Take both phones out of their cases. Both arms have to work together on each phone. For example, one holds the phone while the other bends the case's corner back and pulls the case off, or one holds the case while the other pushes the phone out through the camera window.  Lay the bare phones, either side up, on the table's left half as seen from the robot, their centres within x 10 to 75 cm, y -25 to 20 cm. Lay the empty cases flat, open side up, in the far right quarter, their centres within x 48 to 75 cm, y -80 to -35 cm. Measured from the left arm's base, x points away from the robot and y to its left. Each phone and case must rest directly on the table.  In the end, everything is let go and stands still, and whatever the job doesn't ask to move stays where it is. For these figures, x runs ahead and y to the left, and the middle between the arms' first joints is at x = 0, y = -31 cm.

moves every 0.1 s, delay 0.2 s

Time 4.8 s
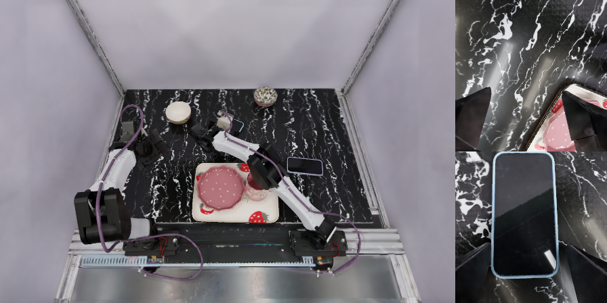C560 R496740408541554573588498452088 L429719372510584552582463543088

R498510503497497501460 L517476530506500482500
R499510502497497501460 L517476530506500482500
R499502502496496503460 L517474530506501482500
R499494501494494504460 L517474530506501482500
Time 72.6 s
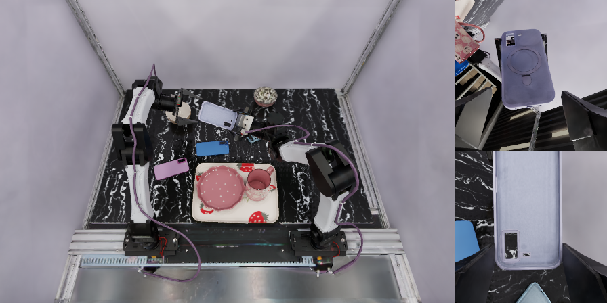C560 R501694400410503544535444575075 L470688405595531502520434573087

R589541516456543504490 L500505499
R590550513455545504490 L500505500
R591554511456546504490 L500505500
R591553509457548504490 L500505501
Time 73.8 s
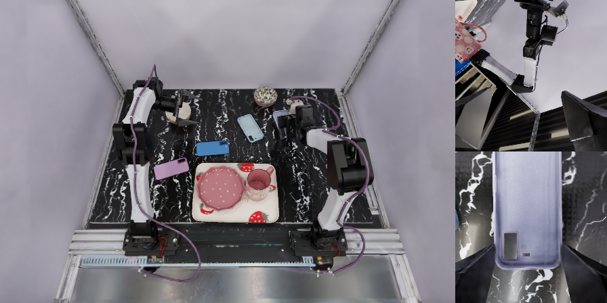C560 R565732411489570571598498518075 L470690404595531501521435573087

R507511506502505502490
R507511505503504502490
R506508504503504502490
R506506504502504502490
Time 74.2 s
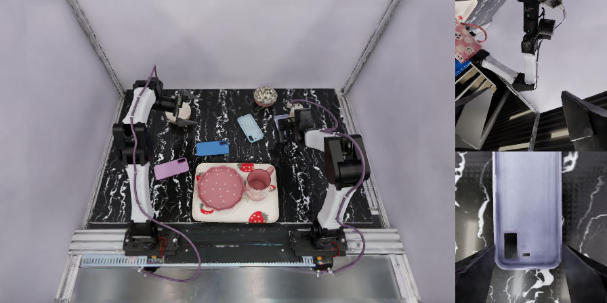C560 R566738411491572569599498515075 L470690404595531501521435573087

R506504503501504502490
R506503502500503502490
R506502501500503502490
R506502500500503502490
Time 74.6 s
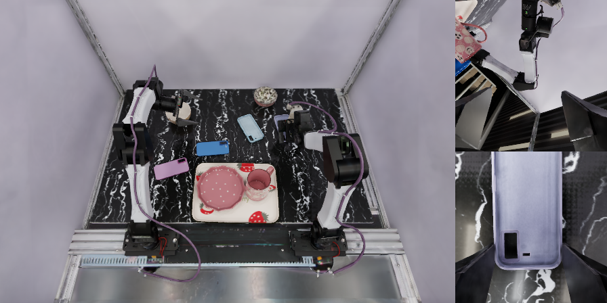C560 R566740412491570571599498515075 L470690404595531501521435573087

R506502500500503502490
R506501500500503502490
R506501500499503501490
R505501500
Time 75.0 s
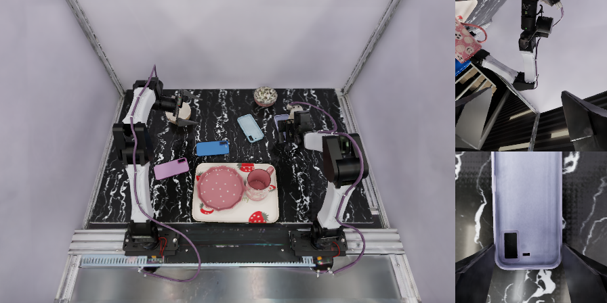C560 R566740412491570571599498514075 L470690404595531501521435573087

R502501500
R501500499
hold
R500500499499500500514
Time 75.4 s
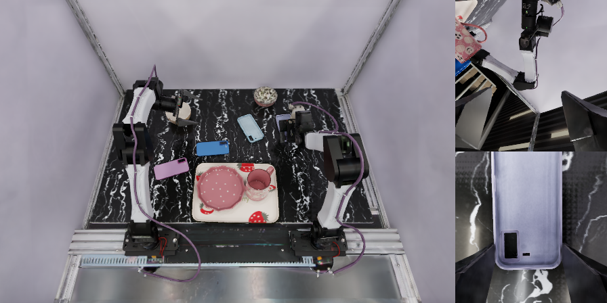C560 R567741412492570571599499512075 L470690404595531501521435573087

R501500499499500500513
R501500499500500500513
R500499499
R499488498
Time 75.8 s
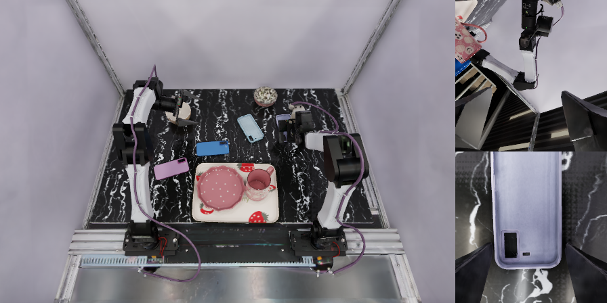C560 R567741412492570571599500512086 L470690404595531501521435573087

R499477497
R499459493
R499440491
R499438495504499500500
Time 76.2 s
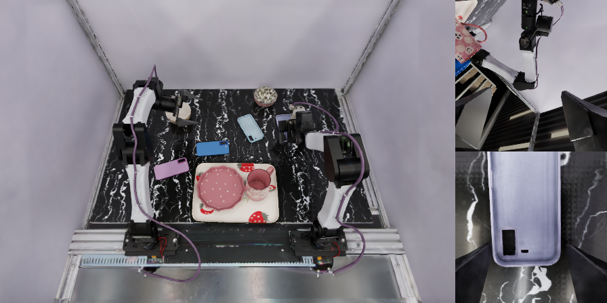C560 R568741411492572569599500511087 L470690404595531501521435573087

R499445499505500500500
R499467499
R499485496
R499490497
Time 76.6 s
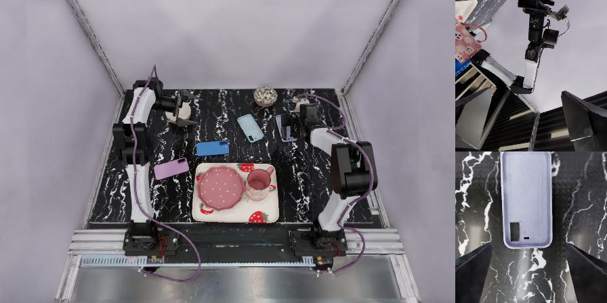C560 R568727410492570571599500511087 L470690404595531501521435573087

R498487500
R498485503503499500500
R497485503503499500500
R498485504504499500500
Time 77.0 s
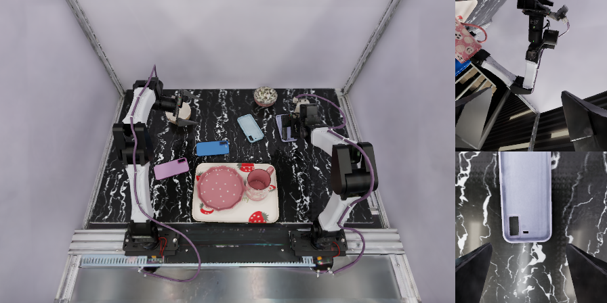C560 R568727408493572569599499511087 L470690404595531501521435573087

R498485505504499500500
R498488504503499500500
R498494503
hold
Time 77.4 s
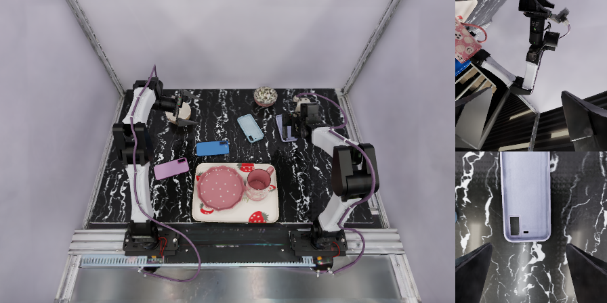C560 R568724408493571570599499511087 L470690404595531501521435573087

R499504498
R500504498
R500504499
R500504499
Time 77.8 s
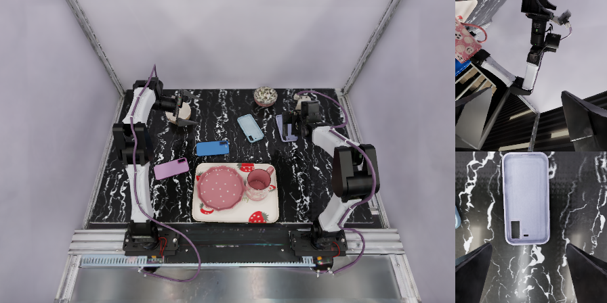C560 R568723409493570571599499511087 L470690404595531501521435573087

R500503499
R500503499
R500503499
R500503499
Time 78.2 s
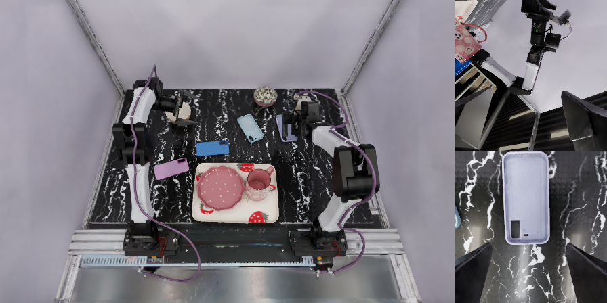C560 R568723409493570571599499511087 L470690404595531501521435573087

R500503499
R500503499
R500503499
R500503499
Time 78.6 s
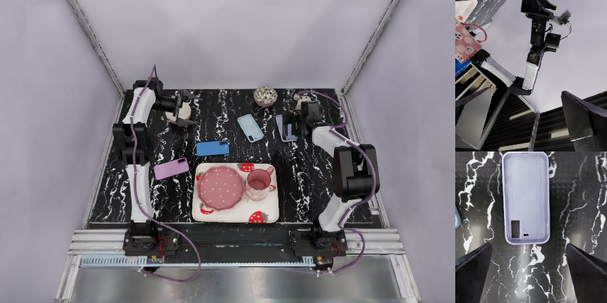C560 R568723409493570571599499511087 L470690404595531501521435573087

R500502499
R500502499
R500502499
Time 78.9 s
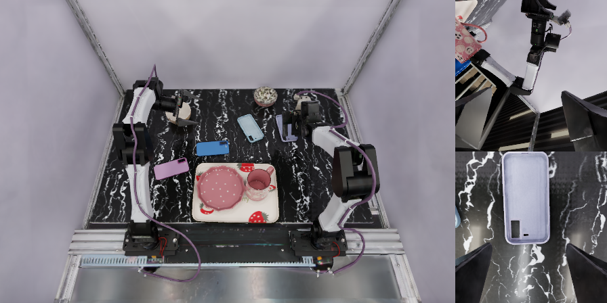C560 R568723409493570571599499511087 L470690404595531501521435573087

R500502499
R500502499
R500502499
R500502499
R500502499
R500502499
R500502499
R500502499
R500502499
done
